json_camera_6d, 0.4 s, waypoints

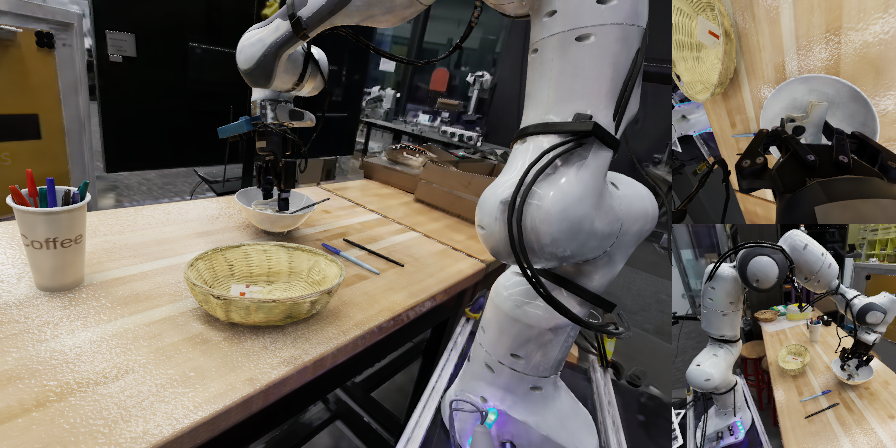R -130 -37 821, 2 99 11, -59 -8 80, 67. Camera 350, 16 -92 -37
{"arm": {"position": [-0.130, -0.037, 0.821], "rotation": [-0.807, 0.078, -0.586, -0.591, -0.081, 0.803], "gripper": 0.067}}

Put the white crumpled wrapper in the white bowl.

{"arm": {"position": [-0.134, -0.034, 0.832], "rotation": [-0.809, 0.093, -0.580, -0.587, -0.085, 0.805], "gripper": 0.080}}
